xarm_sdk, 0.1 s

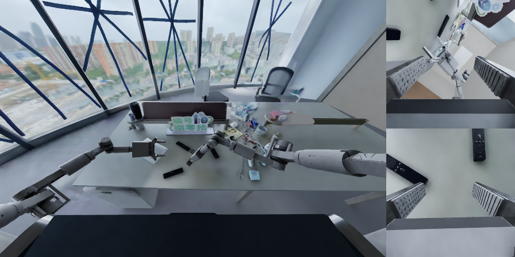R 497 10 84, 26 35 -90, 80 -60 -1, 81. L 500 182 215, 18 -96 -20, 61 -5 79, 81. Base. Camera 58 -2 811, 73 0 -68, 0 -100 0
right.set_servo_cartesian([496.7, 9.7, 83.9, -179.6, -26.2, 52.6])
right.set_gripper_position(850)
left.set_servo_cartesian([499.7, 182.4, 214.7, 104.4, 35.4, 18.9])
left.set_gripper_position(850)
base.move(0.0, 0.0, 0.0)

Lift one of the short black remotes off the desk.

right.set_servo_cartesian([496.7, 9.8, 84.0, -179.5, -26.2, 52.6])
left.set_servo_cartesian([499.7, 182.4, 214.6, 104.4, 35.3, 18.9])
base.move(9.5, 2.6, 0.0)
